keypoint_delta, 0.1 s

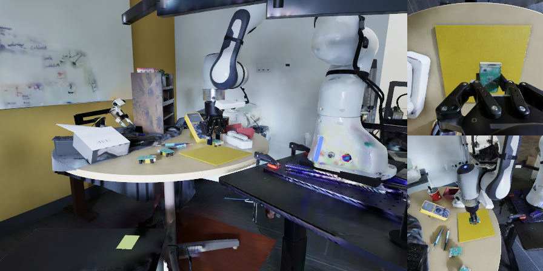R 41 248 1027, 0 100 2, -74 1 -68, 43. Camera 304, 0 21 98, 100 1 0

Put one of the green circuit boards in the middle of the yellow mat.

R506515510469502469529500523
